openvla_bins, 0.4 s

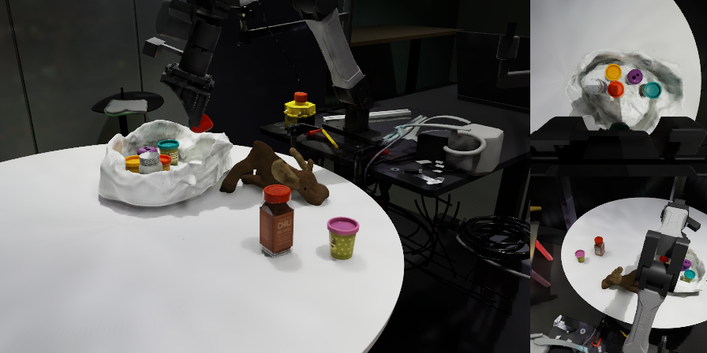R -142 -121 1028, -37 88 31, -3 -35 94, 41. Camera 414, 0 -93 -37

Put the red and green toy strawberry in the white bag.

111 181 138 124 132 136 0
